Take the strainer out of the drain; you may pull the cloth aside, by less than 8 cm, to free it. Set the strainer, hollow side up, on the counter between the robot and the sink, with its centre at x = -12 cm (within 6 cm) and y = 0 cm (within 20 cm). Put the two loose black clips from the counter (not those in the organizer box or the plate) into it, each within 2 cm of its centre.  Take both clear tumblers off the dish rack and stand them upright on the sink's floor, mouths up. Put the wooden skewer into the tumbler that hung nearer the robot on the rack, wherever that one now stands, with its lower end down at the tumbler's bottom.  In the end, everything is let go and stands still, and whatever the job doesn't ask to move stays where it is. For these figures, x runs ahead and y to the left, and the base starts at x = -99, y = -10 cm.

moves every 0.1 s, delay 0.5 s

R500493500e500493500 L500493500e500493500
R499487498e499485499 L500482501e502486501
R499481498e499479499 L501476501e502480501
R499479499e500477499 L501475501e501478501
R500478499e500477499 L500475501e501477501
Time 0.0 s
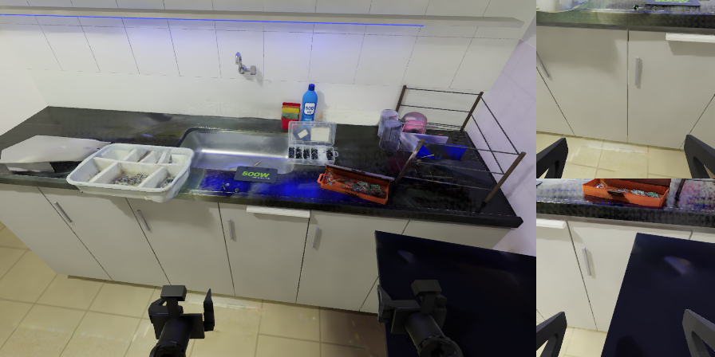C542 R579656326501535594600497500089e572645166 L454659324500537593600500500089e461645165 E500542

R500477499e499477499 L500474501e502478501
R499477499e499477499 L501474501e502477501
R499478499e499477499 L500475501e501477500
R500478499e500476499 L500475501e501477500
R500478498e500477499 L500474501e501477500
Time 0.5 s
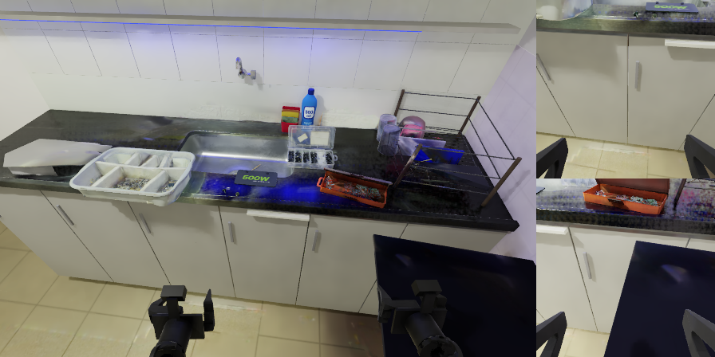C542 R578655326501535594600497500089e572645166 L453658324500537593600500500089e460644165 E500542

R499478499e499477499 L501474501e502478500
R499478499e499477499 L501475501e502478500
R500478499e499477499 L500475500e501477500
R500478498e500476499 L500474500e501477500
R499478498e500476499 L501474501e501477501
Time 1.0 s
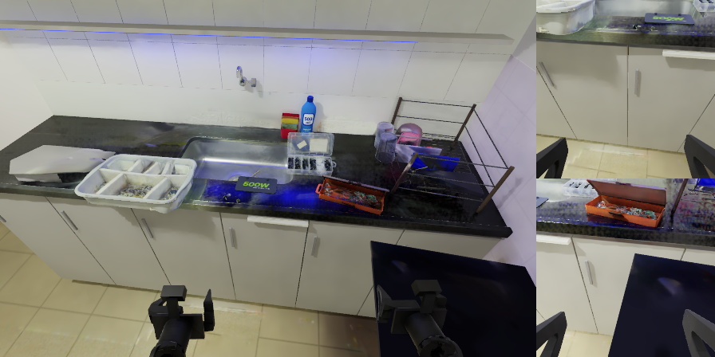C542 R576653325501535594600497500089e569643166 L451657324500537593600500500089e458643165 E500542

R499478499e499477499 L501475501e501478501
R500478499e499477499 L500475501e501478501
R500478499e499477499 L500474501e502477501
R499478499e500476499 L500474501e502477501
R499478499e500476499 L500474501e501477500
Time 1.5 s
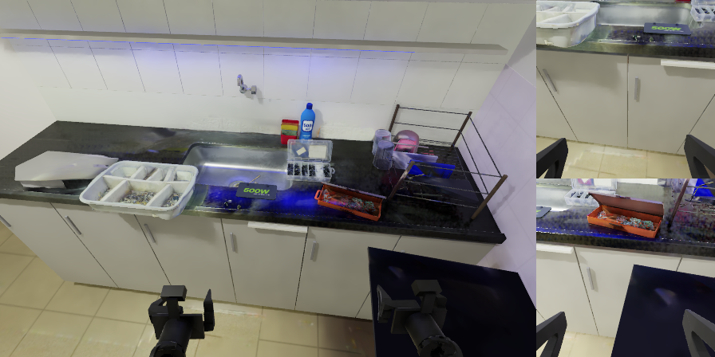C542 R577656325501535594600497500089e571646165 L452659323500537593600500500089e459645164 E500542

R500478499e499477499 L501474501e501477500
R500478498e499477499 L501475501e501478500
R499478498e499477499 L500475501e501478500
R499479499e500478499 L500476500e502478500
R500486499e500485499 L501482500e502485500
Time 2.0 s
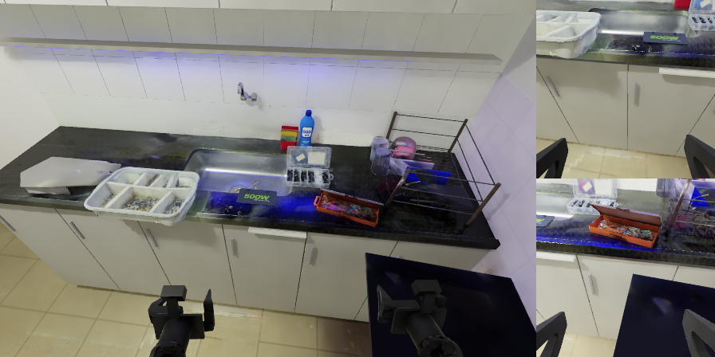C542 R579655325501535594600497500089e573645166 L454659323499537593600500501089e462645164 E500542

R500493499e499491499 L501489501e501492501
R499497499e499496499 L500494501e501497501
R499499499e499498499 L500495501e501498501
Re500498499 L500496501e501499500
L501496501
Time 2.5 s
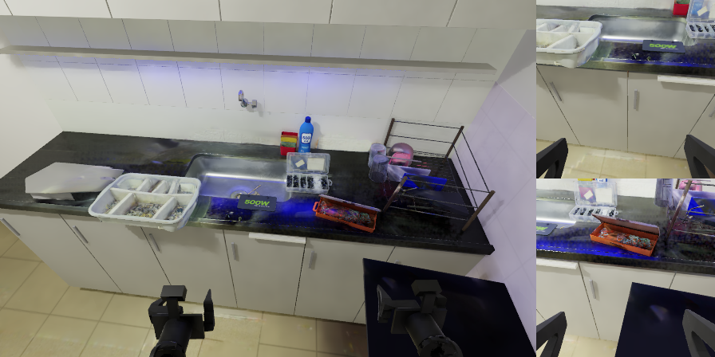C541 R578655325501535594600497500089e572645166 L453658323499537593600500501089e460645164 E500542

L501497500
L500497500
L500498500
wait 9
E499555
E499555
E500523
hold
hold
B505500500
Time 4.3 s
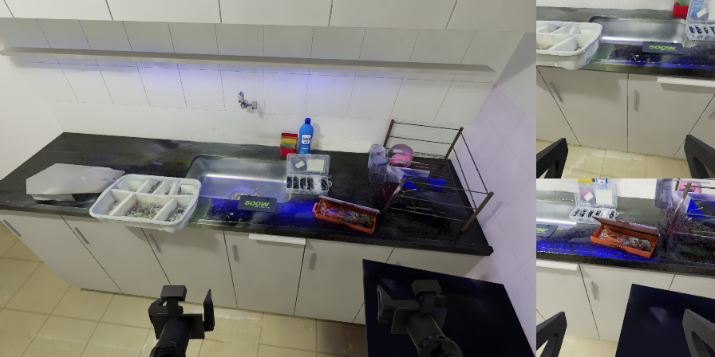C542 R579656328500535594600497501089e574646168 L454660325499537593600500501089e462646166 E500543

L500498500 B510501500
B515501500
B518501500
B520501500
B520502500
B520502500
B520502500
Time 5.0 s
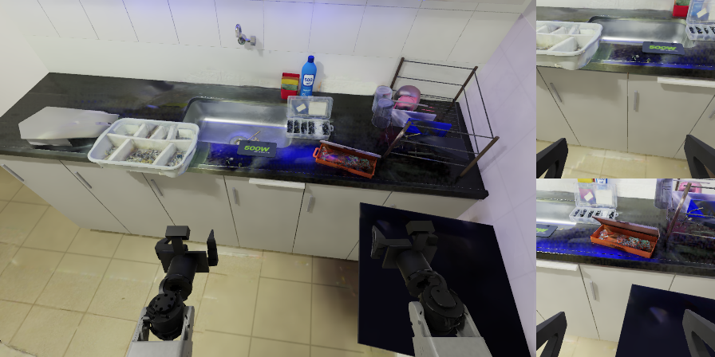C553 R578653325501535594600497500089e572642166 L453656323499537593600500501089e460642164 E500554

B520502500
B520502500
B520503500
B520503500
B520503500
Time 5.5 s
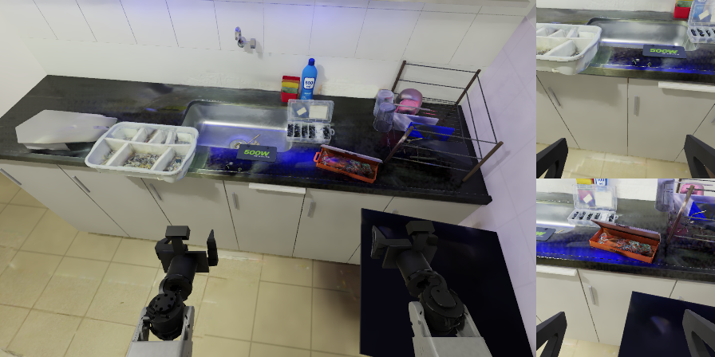C553 R580653328500535594600497501089e575643169 L455657325499537593600500501089e463643166 E500554

B520502500
B520502500
B520502500
B520502500
B520503500
